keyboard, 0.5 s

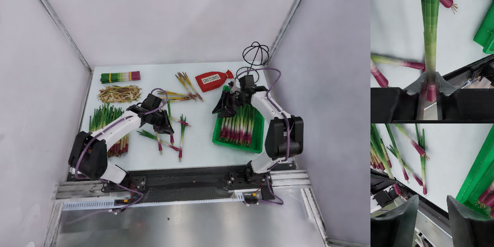R 154 826 480, -67 72 19, 72 69 -6, 42. L -79 857 396, 49 85 20, 85 -51 9, 13. Camera 963, -1 89 45, 100 1 0

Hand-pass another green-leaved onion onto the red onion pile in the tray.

R> a38 r1 w10 q3 j12 L> d58 r7 w25 i1 e1 l18 x2
